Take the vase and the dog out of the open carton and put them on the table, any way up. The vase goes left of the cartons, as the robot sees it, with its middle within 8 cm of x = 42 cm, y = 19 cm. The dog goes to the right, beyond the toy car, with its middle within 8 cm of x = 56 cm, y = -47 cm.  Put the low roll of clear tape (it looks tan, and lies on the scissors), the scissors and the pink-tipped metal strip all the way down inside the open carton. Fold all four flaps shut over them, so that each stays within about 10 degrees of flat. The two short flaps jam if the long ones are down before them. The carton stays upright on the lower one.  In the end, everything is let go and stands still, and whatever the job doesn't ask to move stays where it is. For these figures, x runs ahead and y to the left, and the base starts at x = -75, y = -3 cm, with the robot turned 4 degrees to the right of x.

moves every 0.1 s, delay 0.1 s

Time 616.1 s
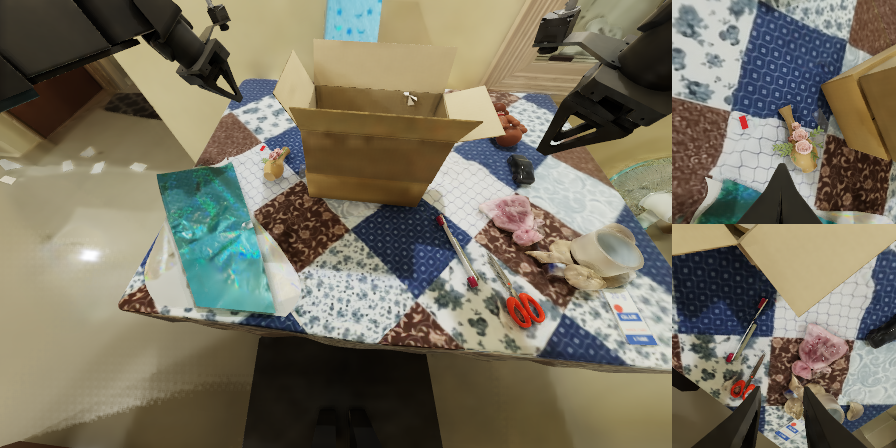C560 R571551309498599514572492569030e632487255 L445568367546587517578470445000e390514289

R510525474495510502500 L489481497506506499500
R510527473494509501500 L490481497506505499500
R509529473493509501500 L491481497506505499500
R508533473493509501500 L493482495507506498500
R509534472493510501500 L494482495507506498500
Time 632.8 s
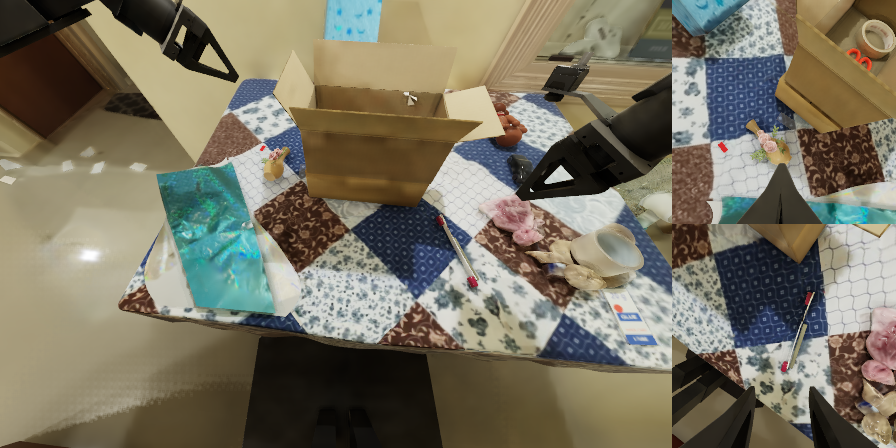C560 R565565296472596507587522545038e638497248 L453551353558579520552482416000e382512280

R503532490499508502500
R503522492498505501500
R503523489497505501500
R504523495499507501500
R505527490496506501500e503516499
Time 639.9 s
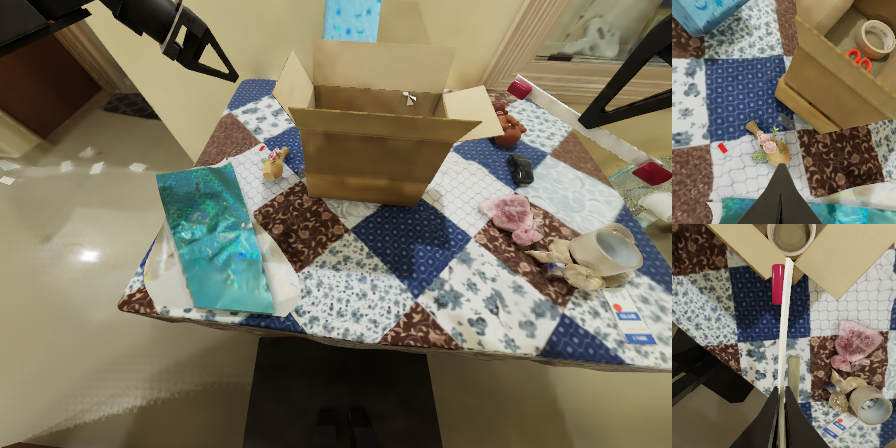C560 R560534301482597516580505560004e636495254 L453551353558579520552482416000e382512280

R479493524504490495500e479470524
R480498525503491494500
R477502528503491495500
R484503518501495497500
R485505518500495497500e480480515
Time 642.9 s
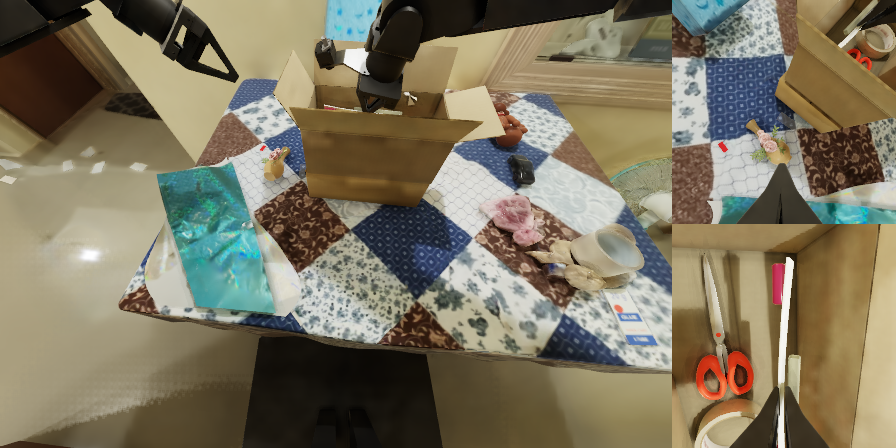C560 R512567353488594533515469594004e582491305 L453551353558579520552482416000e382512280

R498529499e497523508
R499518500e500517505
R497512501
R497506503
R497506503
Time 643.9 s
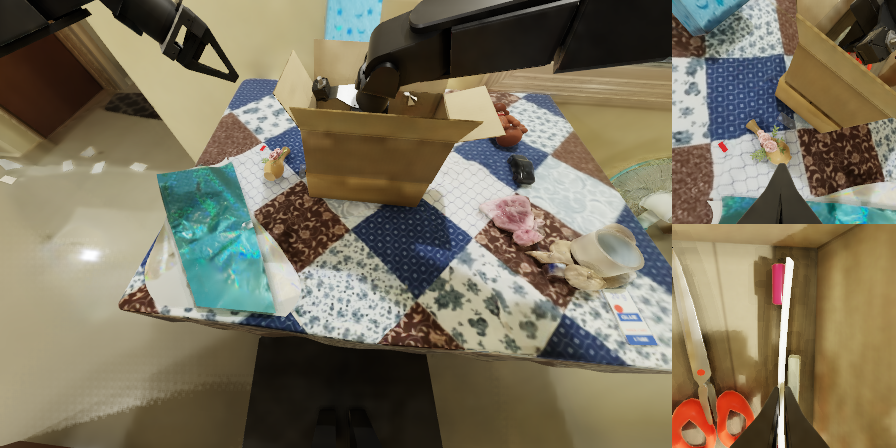C560 R510580354489594532515470594004e579500309 L453551353558579520552482416000e382512280

R500506499e502508501
R499502498
R499498499
R499498499
R499498499500500501526
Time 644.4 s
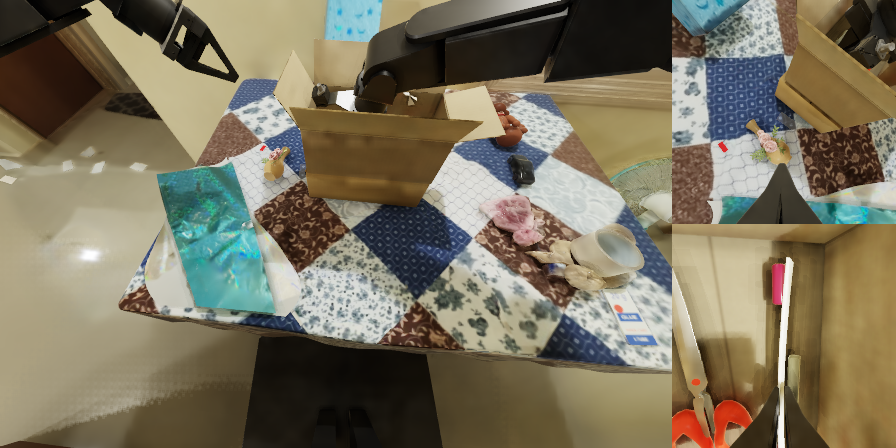C560 R510582354489594532515470594004e579502309 L453551353558579520552482416000e382512280

R499498499500500501526
R499500498500499500518
hold
hold
hold
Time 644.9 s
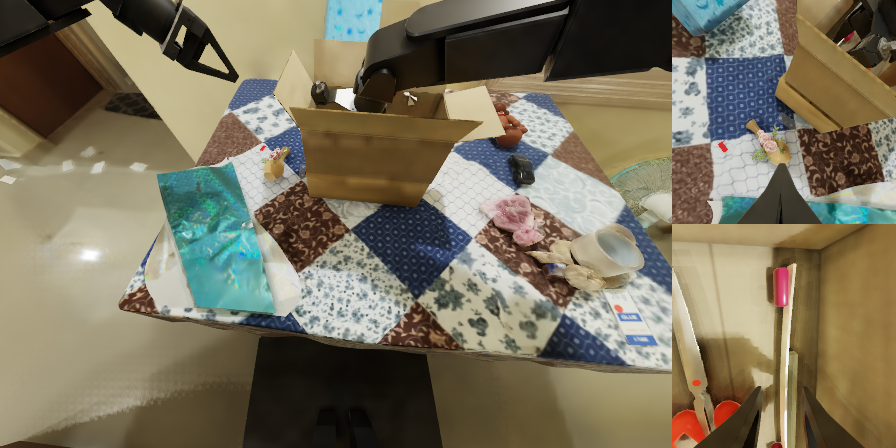C560 R509582354489594532515470594029e579501309 L453551353558579520552482416000e382512280

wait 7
R501485500
R501470500
R499471503
R498463506503501502500
R499463501
R500455502
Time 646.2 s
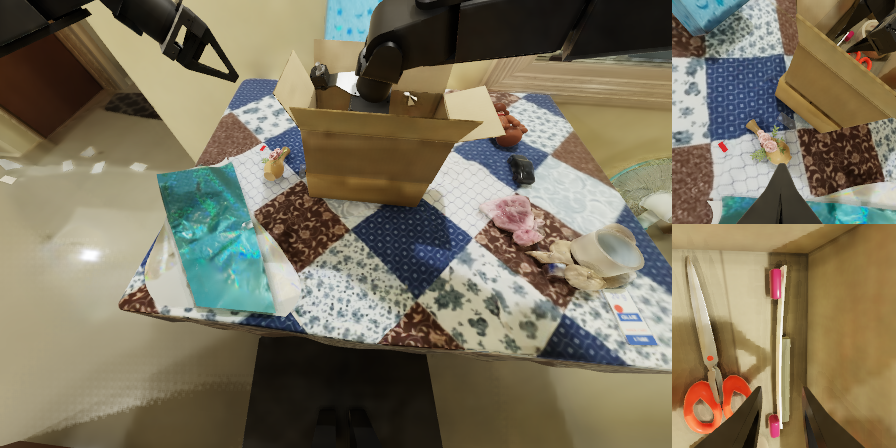C560 R511572352490595530515472595029e581496307 L453551353558579520552482416000e382512280

R498464504503500502500e507488494
R504469498502500503500e516492492
R509472488500500504500
R513466485500500505500
R506471492502500503500
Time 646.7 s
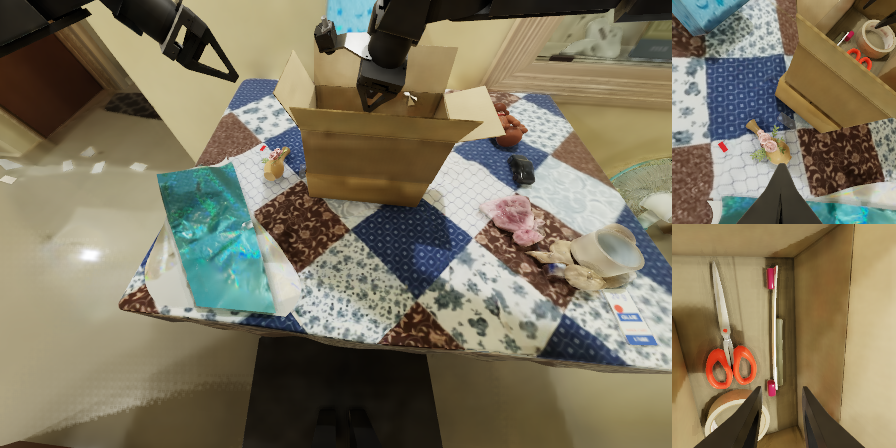C560 R513560350487594530516472595029e587492303 L453551353558579520552482416000e382512280

R508473490503500504500
R514478482501500505500
R521472478501500507500
R513476488502501505500e525497484
R515482489502500506500e526503483
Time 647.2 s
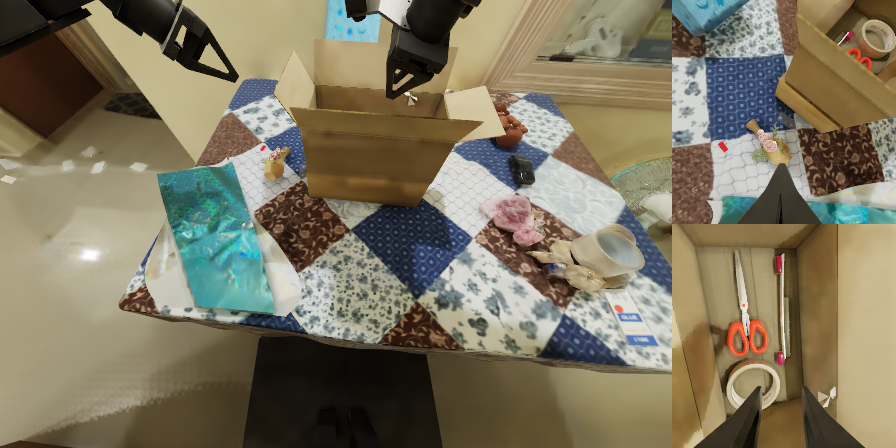C560 R523548343481593532521472594029e602489294 L453551353558579520552482416000e382512280

R520486487501500509500
R534487486500502510500
R536492491500502511494
R533496494500501512494
R536500497500502511493
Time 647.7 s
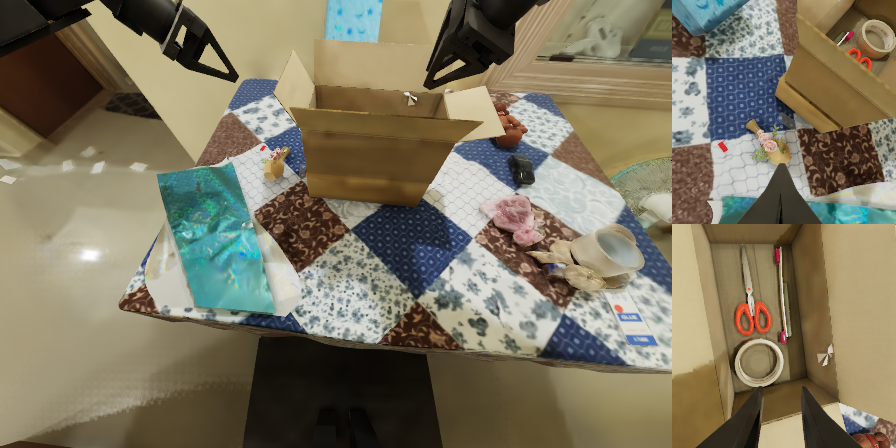C560 R536544338465588533526475593023e617492282 L453551353558579520552482416000e382512280

R523502499500502507500
R523501501500502507492e519517482
R525501501501500510494e520519479
R540503504500504512500
R533502508500505506500
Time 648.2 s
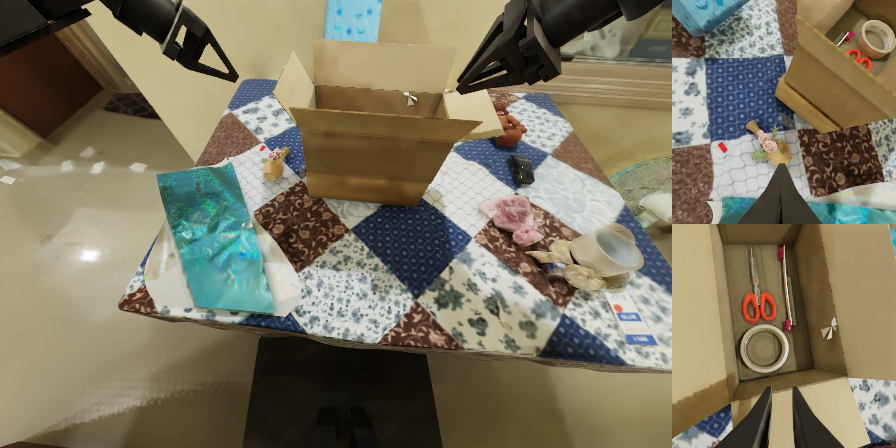C560 R549546335451581531528481594014e629500271 L453551353558579520552482416000e382512280

R528499509501504507494 L502498500501501500500
R528500505501502510494 L505496499502502500500
R544504507500505511500 L506494499502503500500
R534502509500505507500 L506495499502503500500
R531502509500505507500 L507494499502503500500
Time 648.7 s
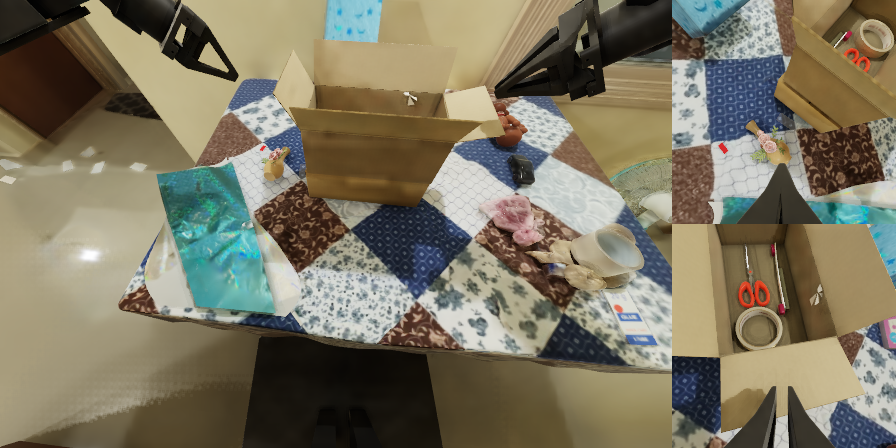C560 R563547336441574534535485593008e635504260 L453551353559579520551483415000e382512280

R531501505501502510500 L509493499503504500500
R545505507500505510500 L511491499503504499500
R536503509500507506500 L509493499502503499500
R524513508500507508495e505513492 L513494498503505499500
R516523503499505514495e504517494 L516494497504507499500
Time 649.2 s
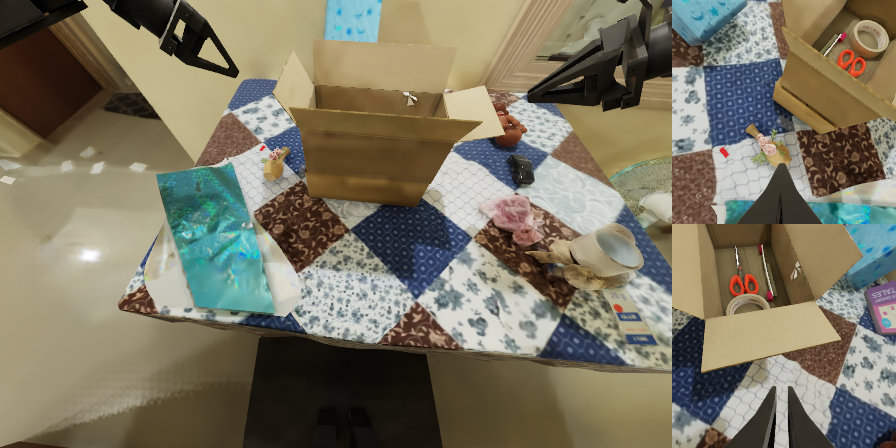C560 R574549337432564535538489592005e638507254 L454549353559578519548485413000e382512280

R517527501497505510500 L515495498504506500500
R509525504498505506500 L514496499504505500500
R491523505499504508500 L515496498504506499500
R485532501497503507500 L516495497503506499500
R473524500498500504500 L516499497503507500500
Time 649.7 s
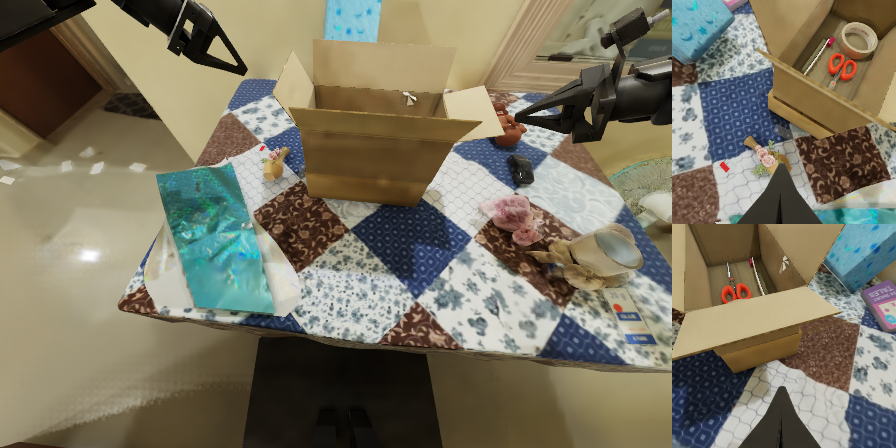C560 R576560338424551540546498589000e639513253 L459548352562577519540490409000e383512282

R464515501 L517501496505508500500
R472506499499497500500 L519503497505508499500
R486504497 L518504496504508499500
R491493500498500498500 L517509496502507499500
R487483502497500496500 L514513496501505499500
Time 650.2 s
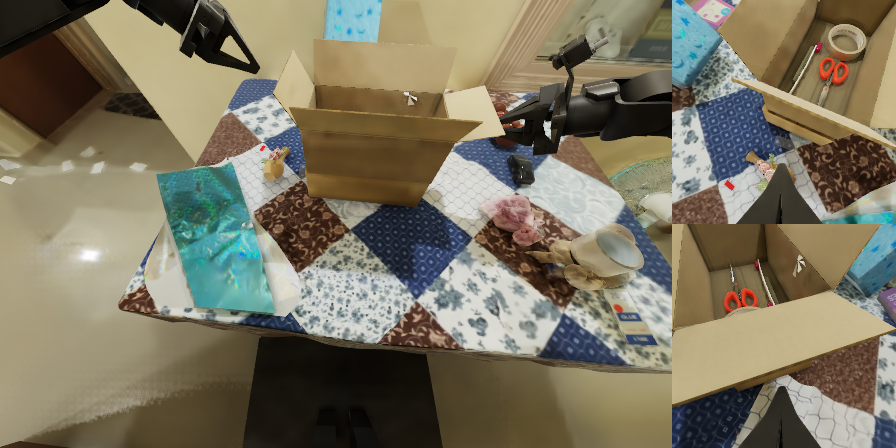C560 R566565338424552539546501589000e638515258 L465547351564575518530498404000e385512284

R483471502497498493500 L512515497501504499500
R485467504497498490500 L512513496501505499500
R483469503496498489500e494491513 L511510497500504500500
R481473503495498488500e492491516 L508506499
R475470504498497492500 L515499498
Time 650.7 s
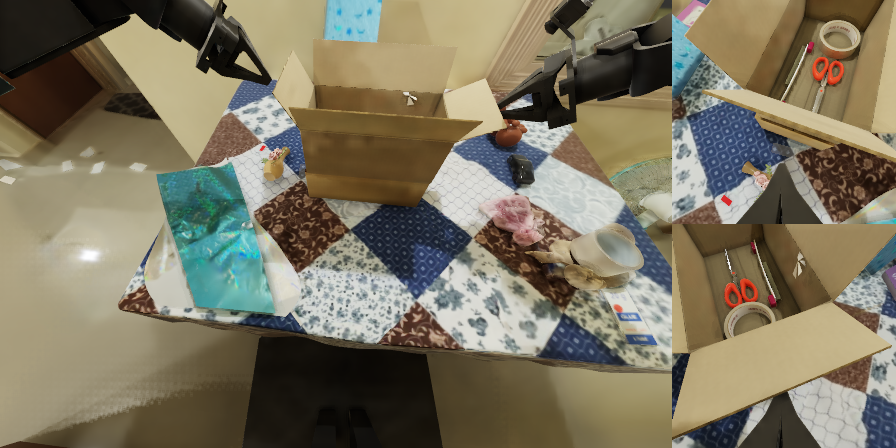C560 R563557338436570532547503588000e636511260 L468551350565574516524500403000e387514286

R473468505500497494500 L524493497499501501500e510503510
R474474504501498496500 L532487493500503502500
R474477504 L534483492500503501500
R473484502501498499500 L529488492500503502500
R473489503 L528491494501503501500
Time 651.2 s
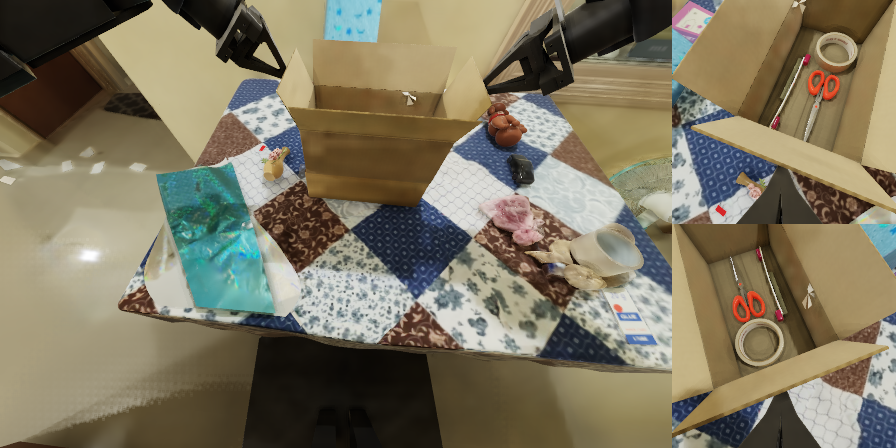C560 R553548340444577529547501588000e631507269 L478547350562577516525500403000e392514291

R471494503500498499500 L529500493500503502500
R473498502 L529504492499503502500
R475502502500498499500 L528508492500503502500
R477506501500498498500 L525513493500502503500
R480511501 L522518492499502504500
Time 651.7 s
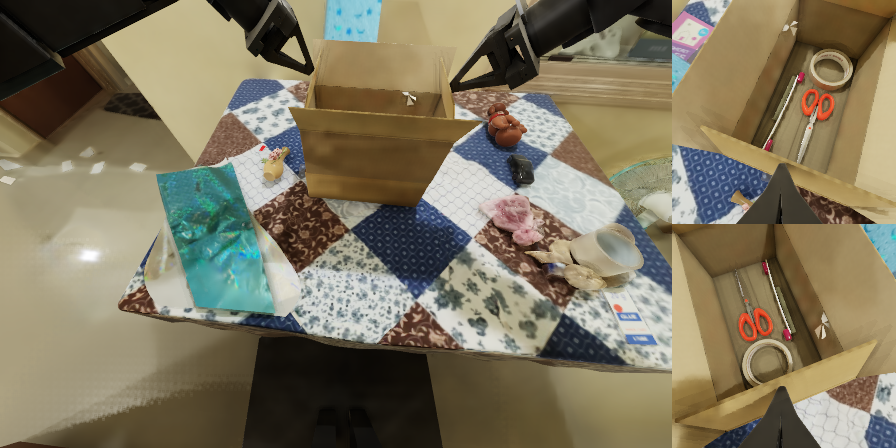C560 R543549341445579528547501588000e627507275 L488547349561578516525500403000e397513295

R482514500499498498500e491509514 L520520492498503504500
R490513499e494509510 L514516493498503502500e509511507
R490510499 L511517494499502502500e507513506
R492506501500499499500 L509519495
R491509501 L511515494498502501500
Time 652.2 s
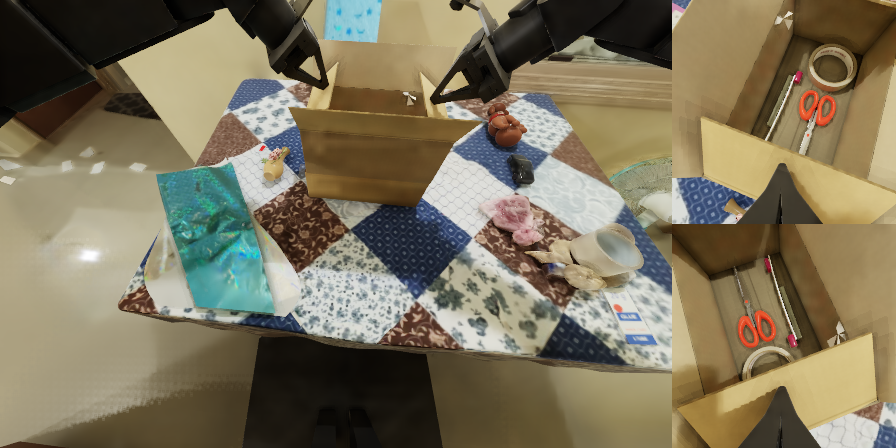C560 R538554342447580527546501589000e624509280 L493553348557581516525501403000e401515298

R491507500 L510510494
R495508500 L508511495
R497508500499500499500 L506513496
R496511500 L506515496
R495511500 L506515496498501502500
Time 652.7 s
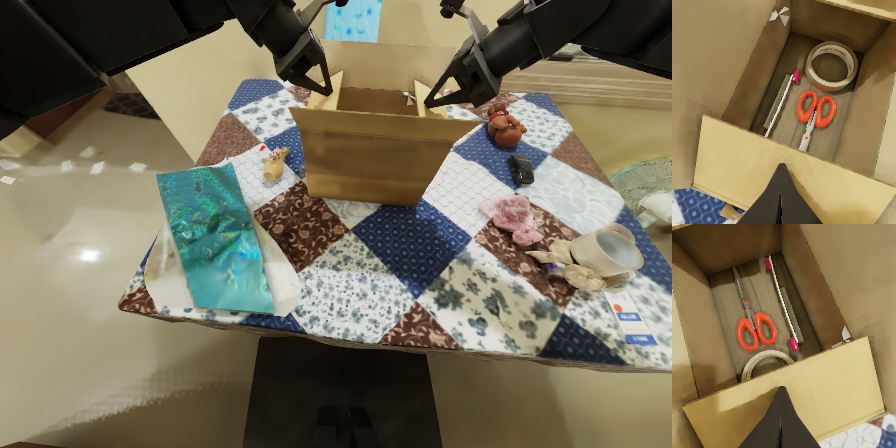C560 R536556342447581527546500589000e623510281 L495555348557581515524501403000e402516299

R495512499498500498500 L507515496
R496508500 L506514496
R496505500 L504513496
R497503500 L503511496
R498503500 L503510497
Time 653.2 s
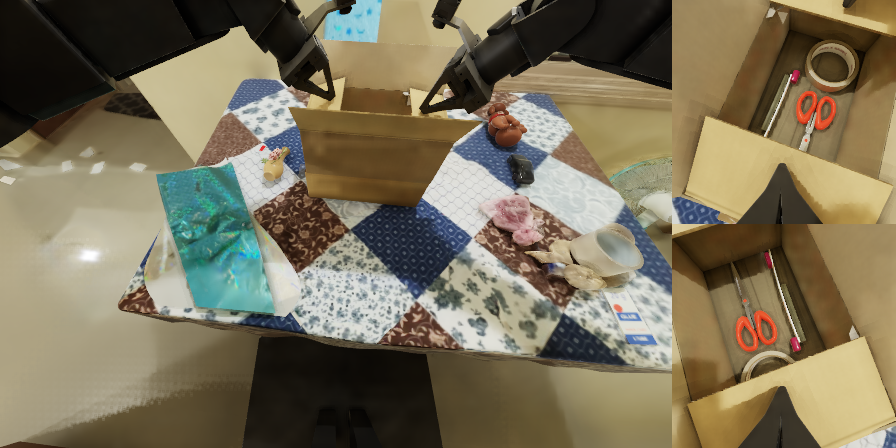C560 R536558342448582526546501589000e622510282 L496556348556581515524501403000e403517300

R498503500 L503510497
R498503500 L503509497
R498503500 L502505498
hold
hold
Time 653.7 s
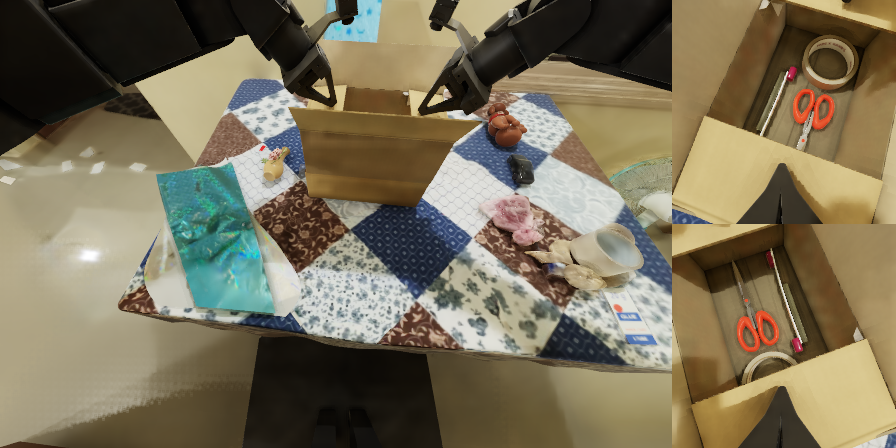C560 R535559341448582525545501589000e622510283 L496559347556582513523500403000e403518300

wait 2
R500488500 L500487499
R500475500 L500473498
R497458505 L501458486
R495445510504500502500 L503447474504501498500
R494447517504500502500 L503453465507502497500
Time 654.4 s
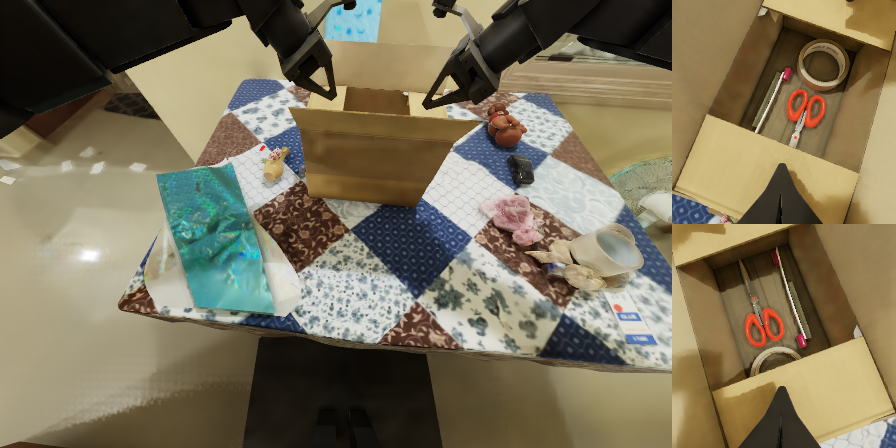C560 R535553340450584522545503589000e621508283 L497552344554583511525497403000e403515300

R496456521502501502500 L498464465508500497500
R496464522e489493510 L498473466507499497500e482498486
R496469526500501502500e486495513 L500472464508500496500e484499488
R494472529498500502500 L501473463508501496500
R496477532497502501500 L498478464507500497500
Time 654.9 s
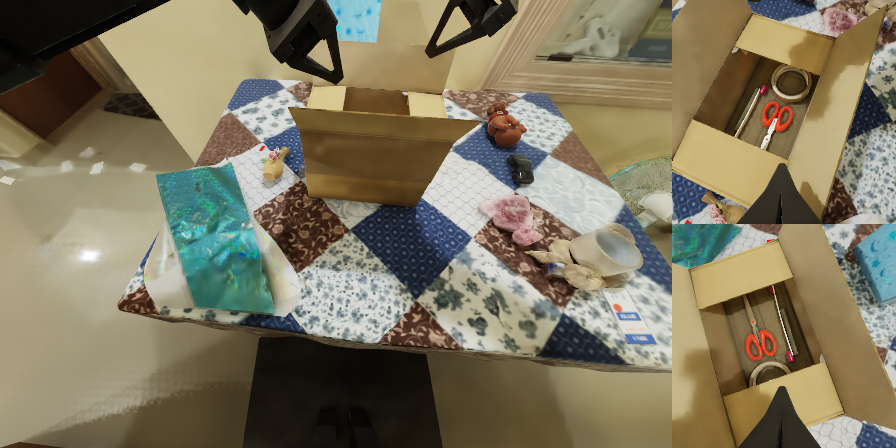C560 R532539349450585518543506590000e614503289 L499539326557580520528504404000e397511295

R497478535497502502500 L499477465508500497500
R498482537496502502500 L499473463509500497500
R499486538496503502500 L500474464509500497500
R499492538495502502500 L505493470509498496500
R500497540494502502500 L509512476510496495500e506514507
